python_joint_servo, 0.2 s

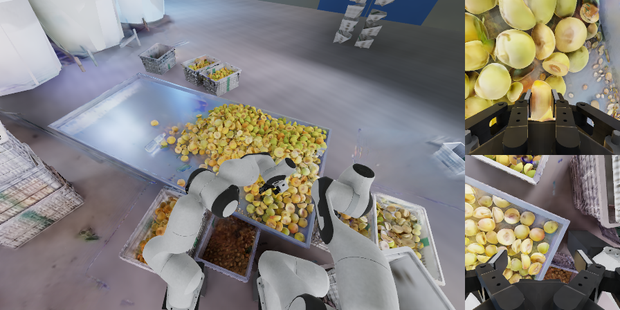R joints -12 -44 -20 -151 -14 108 21, 268 -424 717, 0 1 -100, -100 -2 0, 85. L joints -29 35 -18 -98 25 117 37, 474 -172 498, 1 29 -96, -63 75 22, 24. Camera -123 6 1545, 64 3 -76, 7 -100 2
right.servo_j([-0.213, -0.762, -0.356, -2.633, -0.251, 1.889, 0.375])
right.gripper.move(0.085)
left.servo_j([-0.514, 0.608, -0.307, -1.706, 0.442, 2.035, 0.646])
left.gripper.move(0.024)

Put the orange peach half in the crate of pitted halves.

left.servo_j([-0.493, 0.586, -0.322, -1.733, 0.412, 2.030, 0.681])
